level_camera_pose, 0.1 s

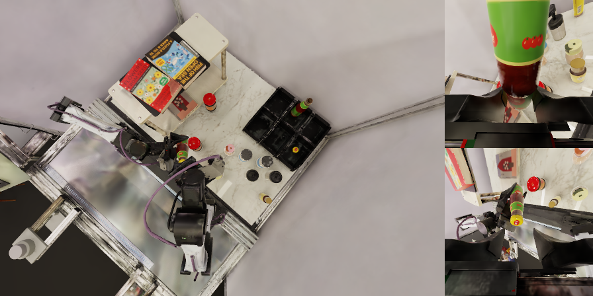R -141 641 2, -20 75 63, 59 61 -53, 70. L -167 778 119, 98 20 6, -9 65 -76, 48. Camera 1024, -1 99 13, 100 1 0
R465660250480575563559561447070 L458694280598520506491565424048

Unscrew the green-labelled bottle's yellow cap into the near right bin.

R465660251480575563560561447070 L458695280598521506491565424032
